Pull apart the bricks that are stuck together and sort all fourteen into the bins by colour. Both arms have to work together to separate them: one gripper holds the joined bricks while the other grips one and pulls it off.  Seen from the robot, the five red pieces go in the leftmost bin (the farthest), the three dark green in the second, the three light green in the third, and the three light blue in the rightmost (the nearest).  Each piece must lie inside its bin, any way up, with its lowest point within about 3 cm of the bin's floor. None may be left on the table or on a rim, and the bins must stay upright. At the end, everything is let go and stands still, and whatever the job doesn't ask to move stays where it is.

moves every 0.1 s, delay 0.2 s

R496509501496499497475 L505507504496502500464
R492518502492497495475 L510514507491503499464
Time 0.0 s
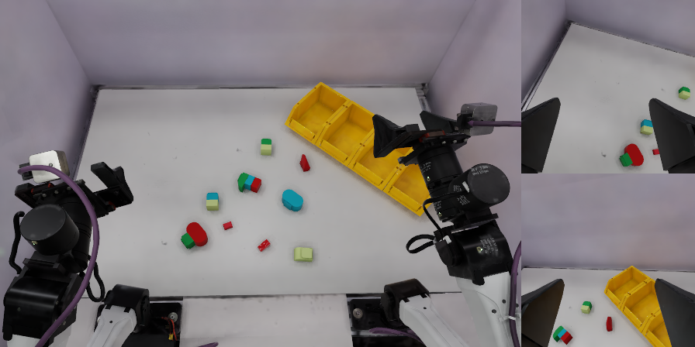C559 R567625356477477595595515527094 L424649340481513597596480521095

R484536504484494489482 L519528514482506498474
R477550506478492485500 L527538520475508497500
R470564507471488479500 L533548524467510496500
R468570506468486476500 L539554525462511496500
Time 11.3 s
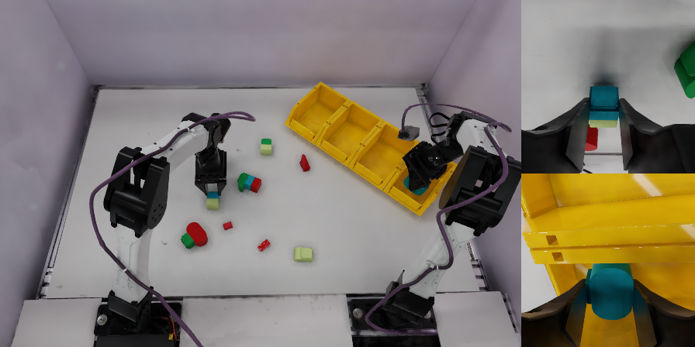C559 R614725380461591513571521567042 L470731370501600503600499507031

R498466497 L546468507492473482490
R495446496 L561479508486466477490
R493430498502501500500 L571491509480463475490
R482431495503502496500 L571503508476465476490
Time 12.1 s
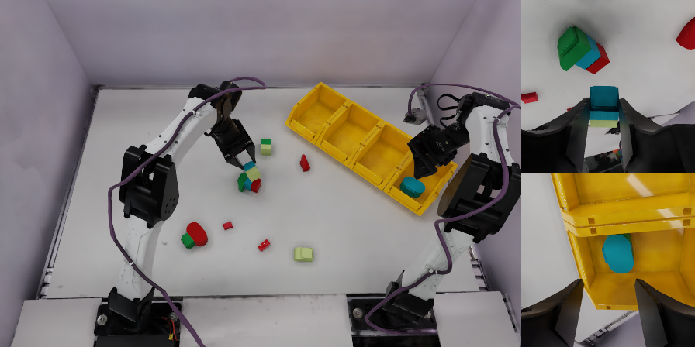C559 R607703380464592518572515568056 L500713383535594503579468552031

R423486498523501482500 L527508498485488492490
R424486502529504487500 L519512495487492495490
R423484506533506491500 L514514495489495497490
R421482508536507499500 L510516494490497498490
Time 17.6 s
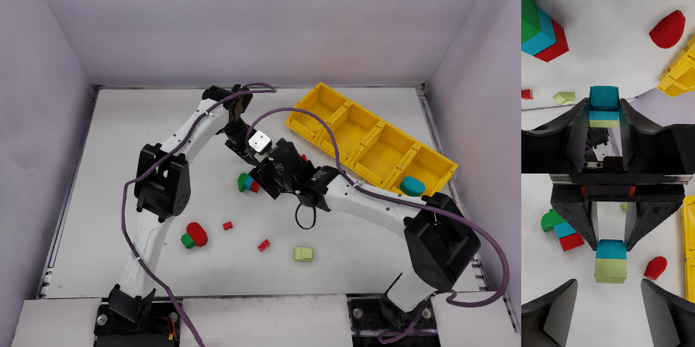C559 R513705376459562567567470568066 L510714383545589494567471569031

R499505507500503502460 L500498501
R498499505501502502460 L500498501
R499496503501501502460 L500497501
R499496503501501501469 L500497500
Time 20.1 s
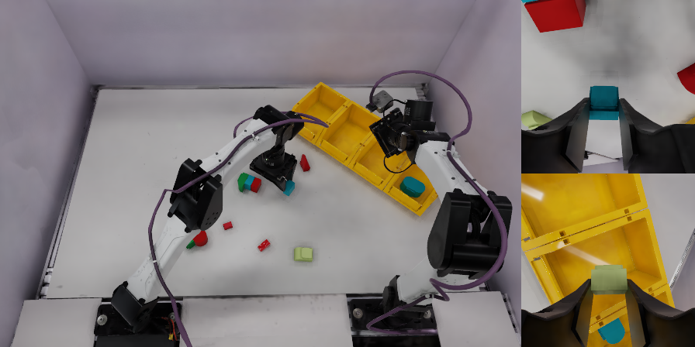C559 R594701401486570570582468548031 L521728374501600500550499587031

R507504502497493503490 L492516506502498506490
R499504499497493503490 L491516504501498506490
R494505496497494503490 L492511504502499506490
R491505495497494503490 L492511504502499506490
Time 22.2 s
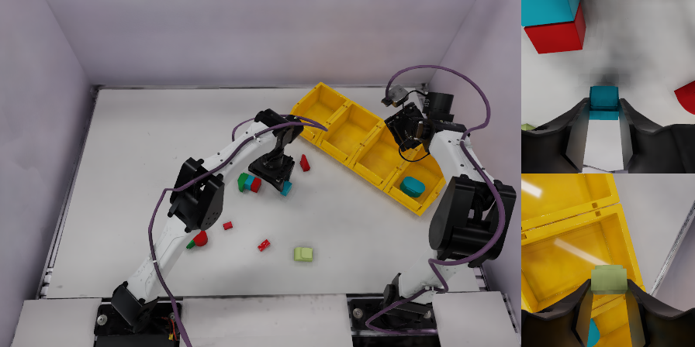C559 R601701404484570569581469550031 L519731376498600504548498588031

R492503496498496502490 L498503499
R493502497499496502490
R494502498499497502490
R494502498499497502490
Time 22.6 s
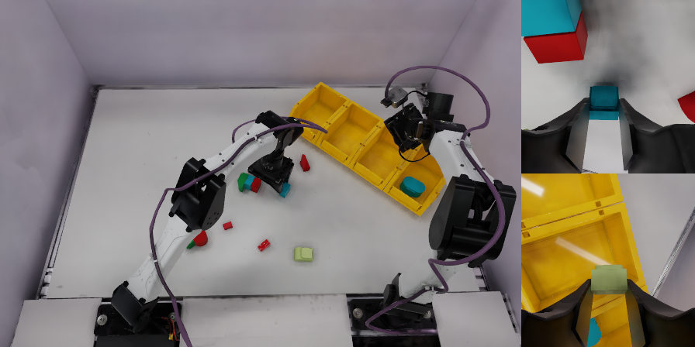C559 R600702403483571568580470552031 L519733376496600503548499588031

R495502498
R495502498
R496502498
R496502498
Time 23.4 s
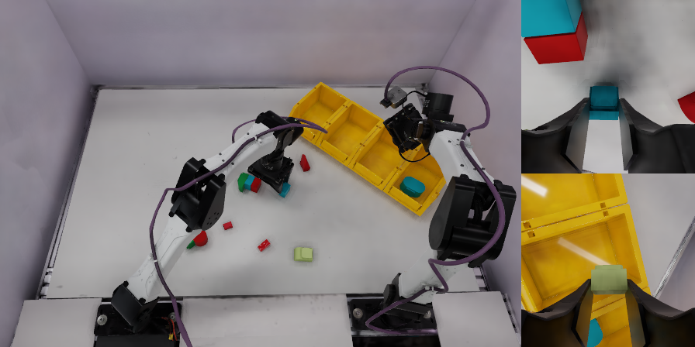C559 R600702403481571568580471553031 L519733376496600503548499588031

R492525508501499501490 L499501500500500501523
R491536511 L498490499500500501521
R491543512 L498479498
R490546512 L491465493499502500500
R492544513501500501490 L485454490500504499500
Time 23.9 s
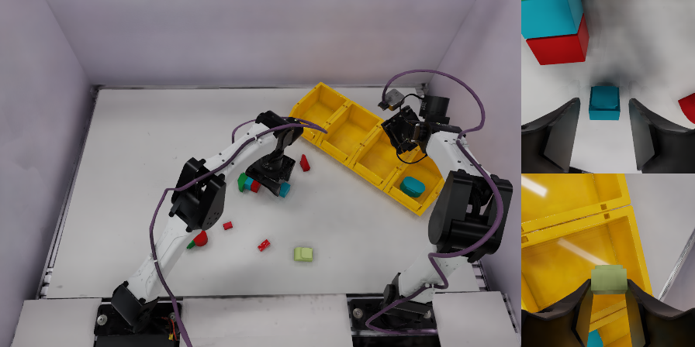C559 R599710405480572567579471554031 L518732376495600502548501588053

R494538511 L468459478498520500538
R495534508501502500490 L456455472499536499538
R495526504 L450458470500553496527
R494521502500501500490 L453465475502564493500
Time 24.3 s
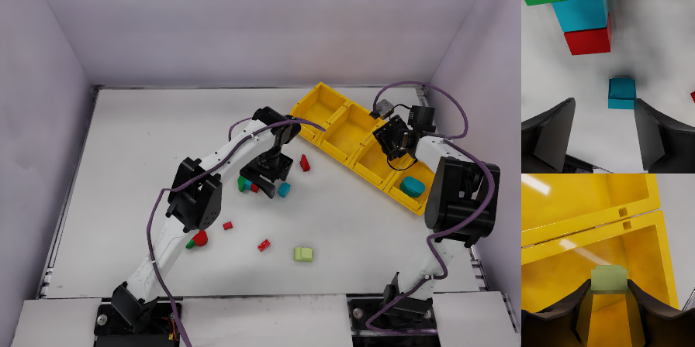C559 R598722409479572566579473554031 L510727369490599497557508581089

R495514500500501500514 L455477476502571492500
R496509498500501500511 L456485476501575492500
R498488493500501500511 L456487477501576492500
R499469489 L456485478501577491500
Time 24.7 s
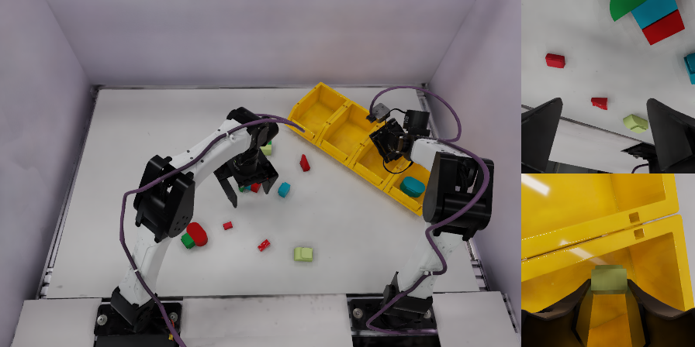C559 R598726410480572567579472554041 L492720356491600496593510536090

R499452481 L456484479502577490500
R499435476 L456485479502577490500
R487432473500500500500 L456490480503566490500
R476441468496500501500 L457496481503556491500
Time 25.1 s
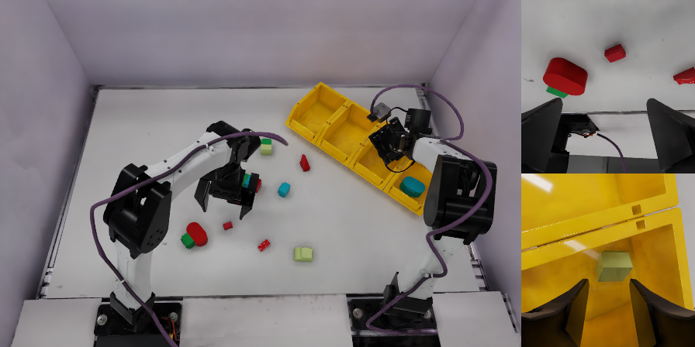C559 R597718407479573566579473555042 L473718346492600496594506467090

R456467462488497503517 L469505489503538492500
R439488458481494504517 L482513496503524492500
R426510455473492503512 L497515505503514493500
R423522453468491500500 L505516508504508493500
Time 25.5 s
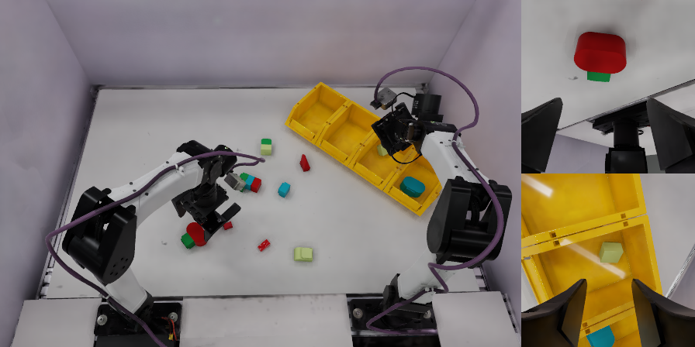C559 R590702401477573565578474557052 L459718338494600497574503433090

R424522453468491497500 L509507509504505493500
R426524452468492493500 L510503509504504493500
R429519451470492490500 L510499507503503494500
R431512453473492487500 L509499506502502494500
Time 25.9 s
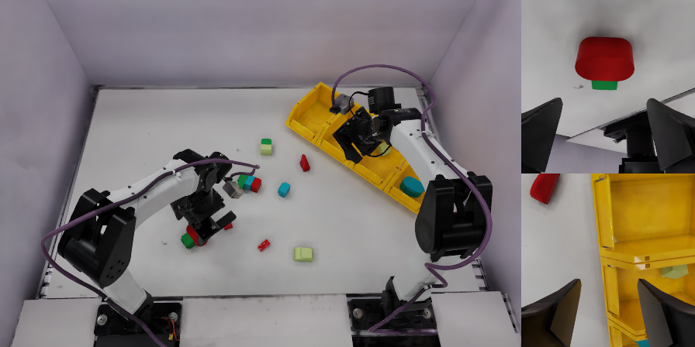C559 R561706392468587538567492574058 L457723338495600498569502428090

R431510457477493485500 L508498505502502494500
R432511458480493484500 L508498504501502494500
R441515464485496487500 L507498504501502495500
R451518470490498490500 L507498504501501495500
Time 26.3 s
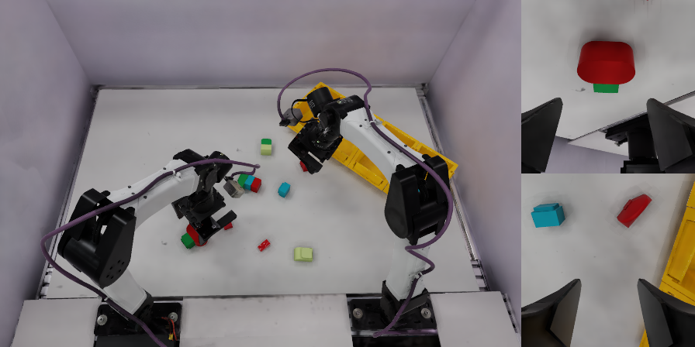C559 R533708384473595516555502584058 L458723339495600499568503427090

R473522478494501493500 L507498503501501495500
R488524487497503495500 L507498504501501495500
R499521494498503496500 L507498503501501495500
R503520497499503496500 L507498504501501495500
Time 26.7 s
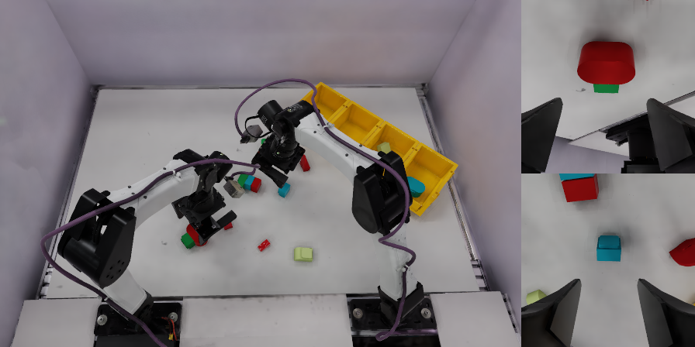C559 R518713377478597507550505587058 L458723339495600499568503427090

R505517496498502496500 L508498504501501495500
R506515494498501496500 L508498504501501495500
R506511494498501496500 L507498504501501495500
R505510493498501496500 L507498504501501495500
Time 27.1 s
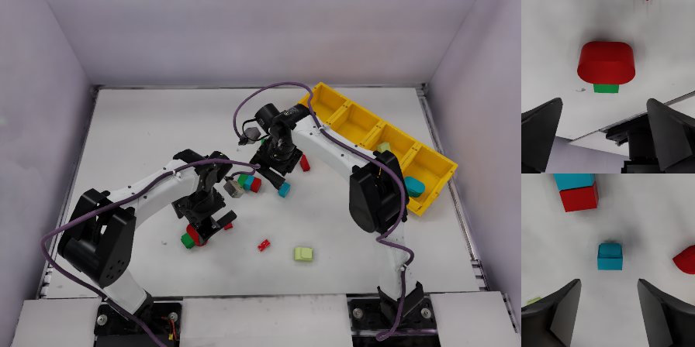C559 R517716378478597508551505586058 L458723339495600499568503427090

R505509493498501496500 L507498504501501495500
R505509493498501496500 L507498503501501495500
R506509493498501496500 L507498503501501495500
R506509493498501496500 L507498503501501495500
R506509494498501497500 L507498503501501495500
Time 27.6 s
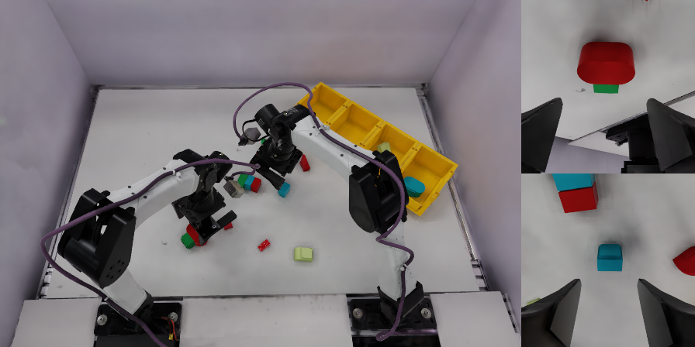C559 R517716378478597508551504586058 L458723339496600499568502427090

R505507495498501497500 L506498503501501495500
R504507495498501497500 L506498503501501496500
R504506495498501498500 L506498503502501496500
R504506495498501498500 L506498503502501496500
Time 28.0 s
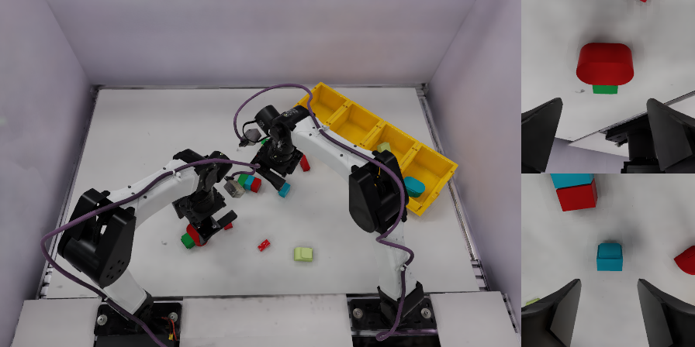C559 R518717378479597508551504586058 L458724339497600499568502427090

R504505495 L506498503502501496500
R503505495 L505498503501501496500
R503505495 L505498502501501496500
R503505495 L505498502501501497500
R503505495 L504498502501501497500
R503505495 L504498502501501497500
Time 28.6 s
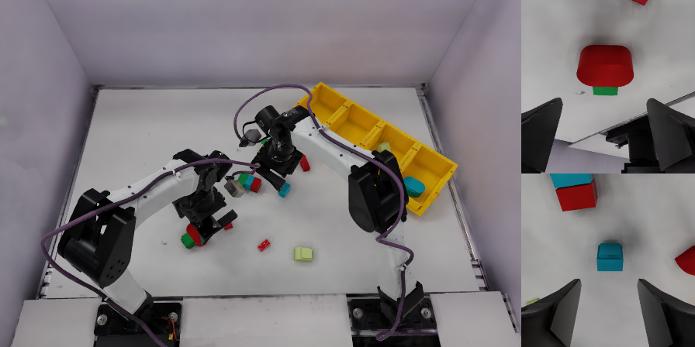C559 R518717378479597508552504586058 L458724340497600499568501427090

R503504496 L504497502501501497500
R503504496 L504497502501500497500
R503504497 L504498501501500497500
R503504496 L504497502501500497500
R503504496 L504497502501500497500
R502504496 L504497501501500497500
R502503497 L504497501501500497500
R502503497 L504497501
R502511498500502498500 L506509504501500496500
R501519500500503497500 L507521506501501495500
R501527500500502497500 L506529505501500495500
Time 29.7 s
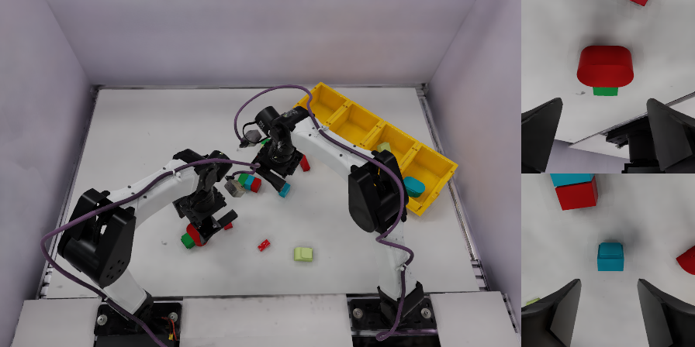C559 R518717378479598507552505585058 L459724340498600500568501427090

R502530500500502497500 L505532505500500496500
R502529499 L506531504
R502526499 L506528505500501498500
R502520499500500499500 L505522503
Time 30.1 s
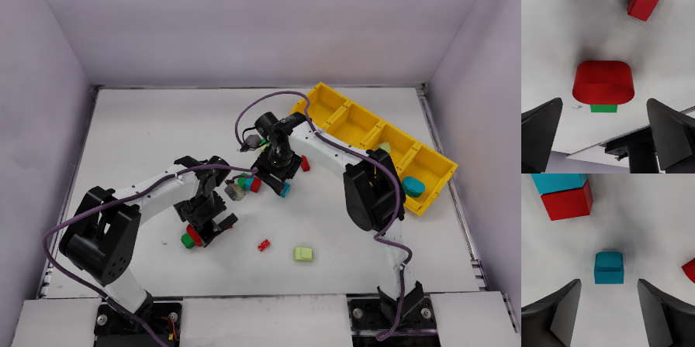C559 R519725377482598507554504584058 L459732339500600499568499427090

R503517498 L504518502499501499500
R502511498500500498460 L501506501500501500500
R502508498500500498460 L499497500501501501500
R502505498499500498460 L499495500
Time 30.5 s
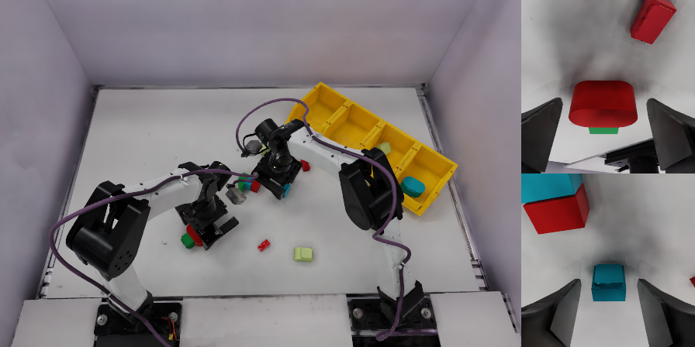C559 R519730377482598507554504584047 L459737340501600500568499427090

R502504498499500499470 L499495500
R502504498499500499470 L499495500
R502504498499500499470 L499496500
R501494498 L498496500
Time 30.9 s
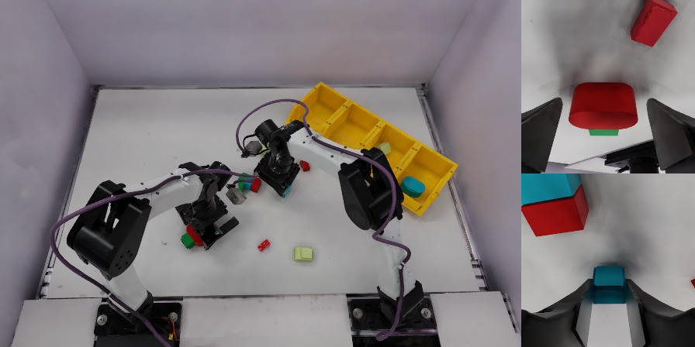C559 R519730377482598507554504584031 L459737340501600500568500427090

R500483499500499501490 L499496500
R505466499 L498496500
R509448500 L499497500
R526437501503501501490 L499497500
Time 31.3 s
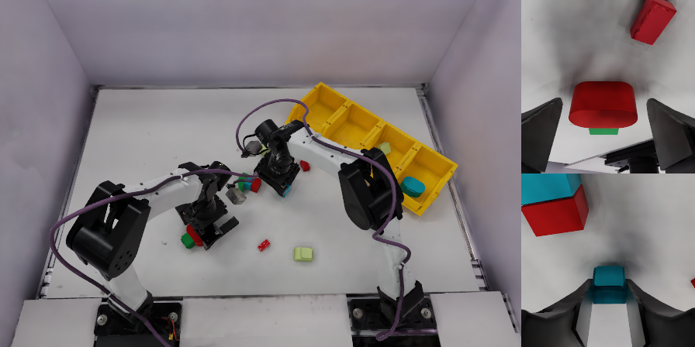C559 R519729377482598507554504584031 L459736340501600500568500427090

R544430502505502502490 L499497500
R567435502508505501490 L499497500
R582446501509506500490 L498497501
R589461498509506498490 L499497501
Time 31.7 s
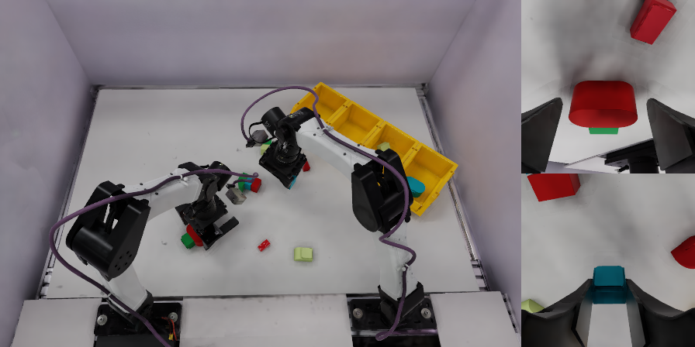C559 R527713380480597512556501583031 L459736340501600500568500427090

R587468500509505497490 L499497501
R586471504510504496490 L499497500
R584471507512503496490 L499497500
R585476507513503494490 L499497501
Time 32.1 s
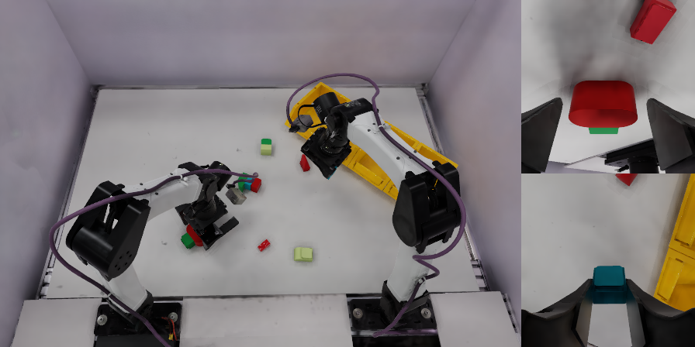C559 R554703379482596520565496576031 L459736340501600500568500427090

R586481507513503493490 L499497501
R586487508512503492490 L499497501
R586491509512503491490 L499497500
R586494510512504489490 L499497501
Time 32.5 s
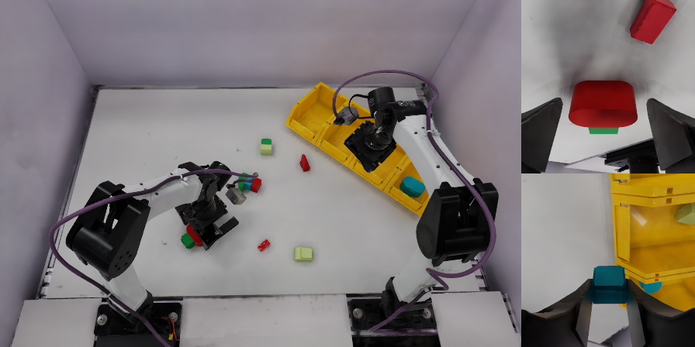C559 R581699381489595530571487569031 L459736340501600500568500427090

R585494510512503488490 L499497501
R578493510511503488490 L499498501
R572492510510502488490 L500498501
R557496509508501490490 L500498501
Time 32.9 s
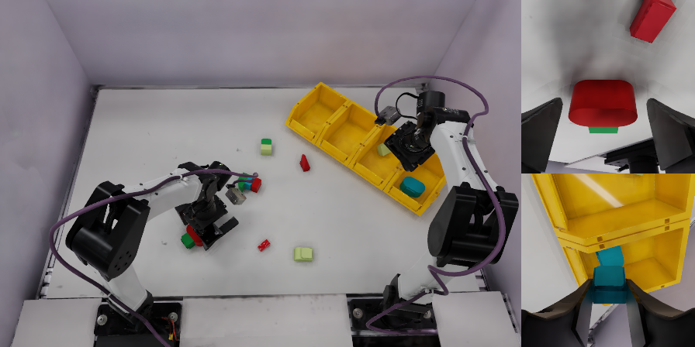C559 R607700382499593538575476561031 L459736340501600500568499427090

R546502508506500491490 L500498501
R530509507504500493490 L499498501
R519513505502500494490 L499498501
R510509503502500496490 L500498501
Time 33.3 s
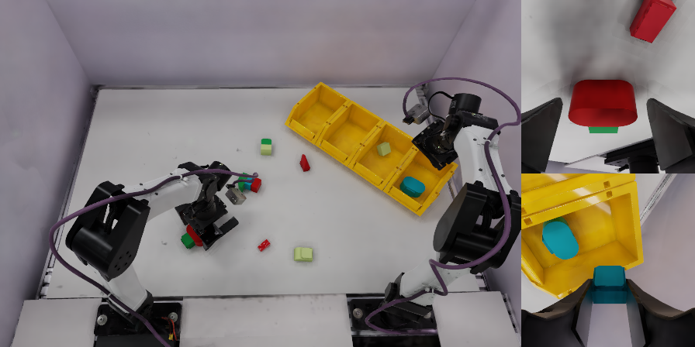C559 R622700384507590544575466557031 L459736340501600500568500427090

R507503503502499497490 L500498501
R506499503502500497490 L500498501
R506499502 L500498501
R505499500 L500498501
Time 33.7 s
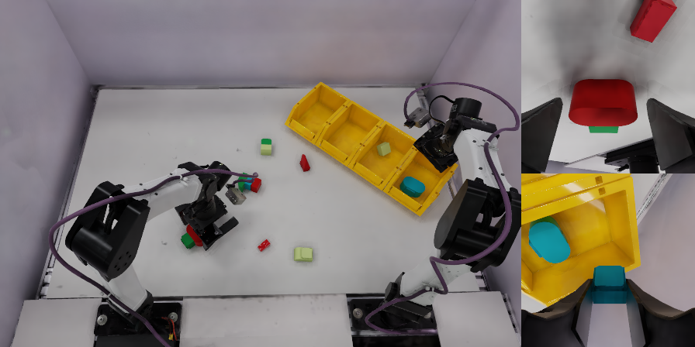C559 R623702384508589544574465557031 L459736340500600500568500427090

R505499500 L500498501
R504500500 L500498501
R504500500
R504500500
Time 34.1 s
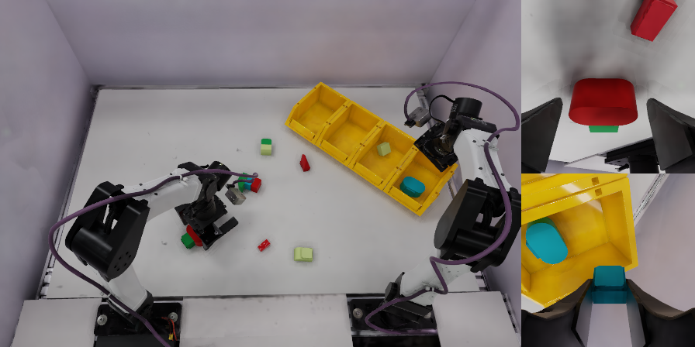C559 R624702385509589545574464557031 L459736340500600500568500427090

R504500500
R504500499
R503500499
R503500499
R503499499
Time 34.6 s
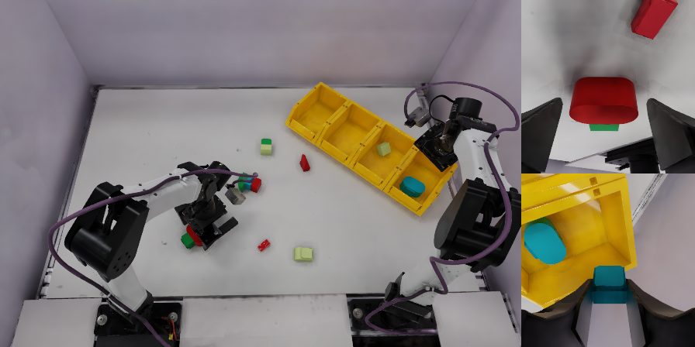C559 R624702385510589545574463557031 L459735340500600500568500427090

R503499499
R502499499
R502499499
R502499499
R502499499
R502499499
R502499499
R502499499
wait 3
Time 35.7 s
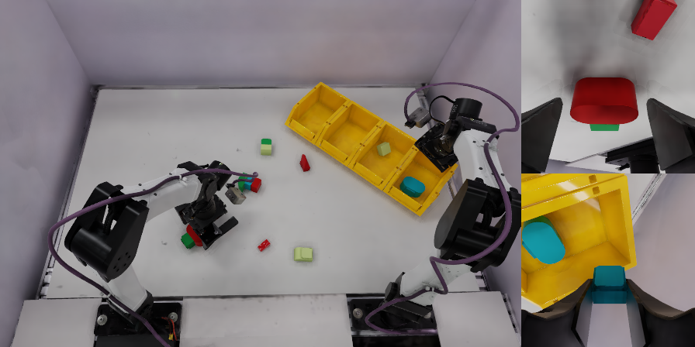C559 R624702385510589545574463556031 L459735340500600500568500427090

hold
hold
R500509505502499500490 L500501500500500500460
R500519510504499500490 L500501500500500500460
R500531510503499500490 L500501500500500500460
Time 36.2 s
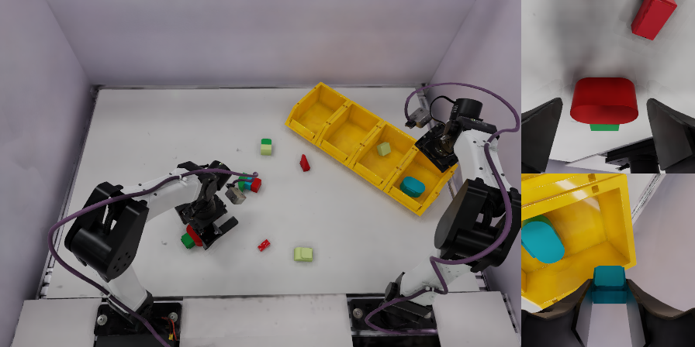C559 R625703385510589545574463556031 L459735340500600500568500427085

R500538511503499500490 L500501500500500500460
R500539511 L500501500500500500460
R499537509501499501490 L500501500500500500460
R499527509 L501491501
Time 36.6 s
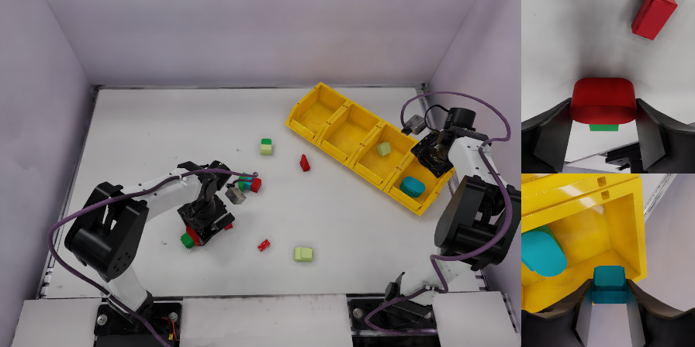C559 R625711385511588546573462556031 L459735340500600501568500427063

R499519508501499501490 L501481501
R499511506501499500514 L507469507499495498490
R498507505500499501511 L512460511499490497490
R497487501500499501510 L524463520496476494490
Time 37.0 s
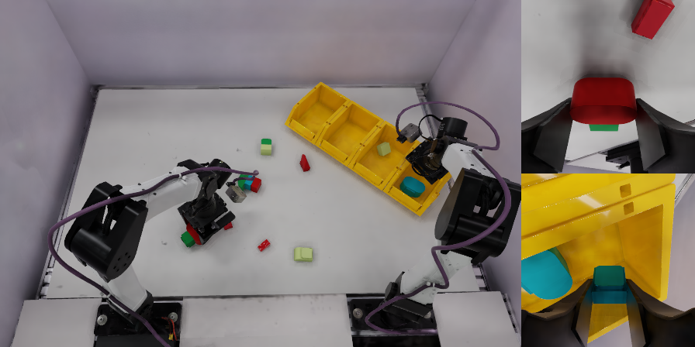C559 R625720386511588546574462556031 L460733341500600501568500427063

R496469497 L534471525493464491490
R490452494500500501500 L543485530487451487490
R485436495502502500500 L547496532482443485490
R469439492504501501500 L551498534479439484490
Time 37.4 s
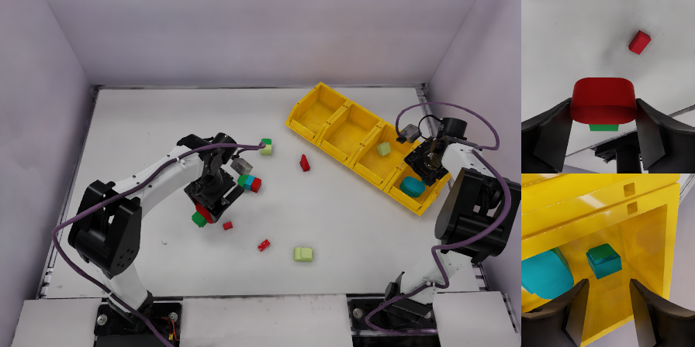C559 R625717385510589544574464557042 L471719353509599506583496444063

R454453488504501502500 L555496537478438482490
R432473487506498504525 L558493538476438482490
R421485488509497505525 L558493538474439482490
R414495485510496508518 L553493535473444483490
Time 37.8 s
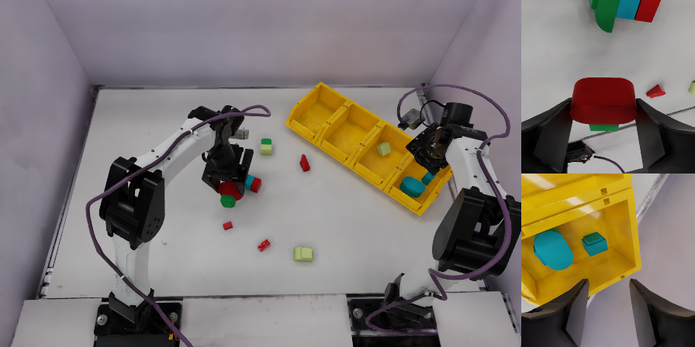C559 R617701384511585551572458555045 L486718365522598502597479489063

R414495489512496509500 L547495531473449485490
R415492492514496511500 L536496522475459487490
R415491493515496513500 L529497518478466489490
R415491492514496515500 L520499512482475492490
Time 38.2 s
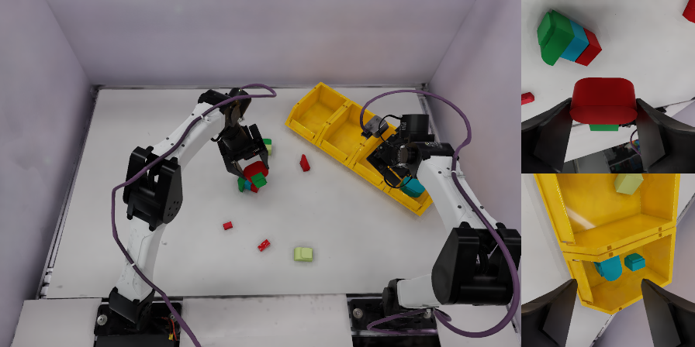C559 R587699378499581559568457559066 L504714379538593500583466545063

R414490492514496517500 L515500510485481494490
R413492493512495518500 L509503506489487495490
R412494493510495520500 L504504502491491497490
R412496494508495520500 L501505500492494497490
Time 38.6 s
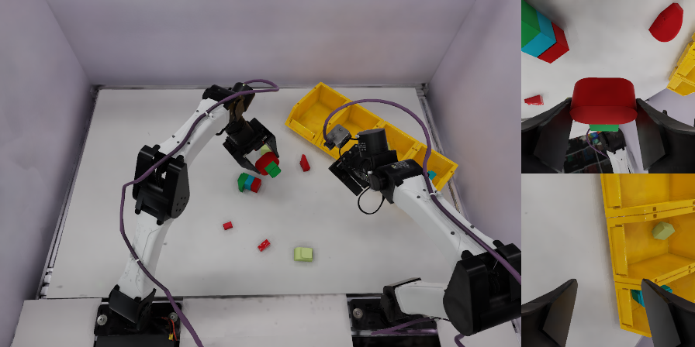C559 R561699373483573566566459563066 L510712383543590499571467562063

R411498494506494521500 L500506499493496498490
R411499501505495518500 L500506499494497498490
R412498507504496516500 L500506500494497498490
R427500519503499511500 L500506501495497498490
